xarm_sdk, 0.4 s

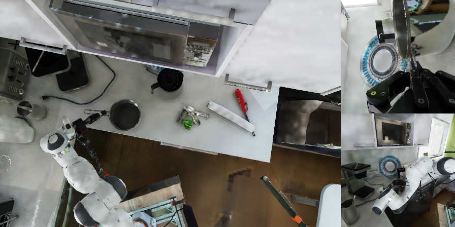R 661 -11 98, 26 -95 -16, 8 18 -98, 5. Camera 375 -294 1467, 13 -4 -99, -29 -96 0
arm.set_servo_cartesian([660.6, -11.2, 97.6, -99.2, 6.9, -165.6])
arm.set_gripper_position(46)

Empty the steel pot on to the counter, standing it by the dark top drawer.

arm.set_servo_cartesian([673.1, -5.8, 94.8, -97.1, 4.6, -163.4])
arm.set_gripper_position(0)
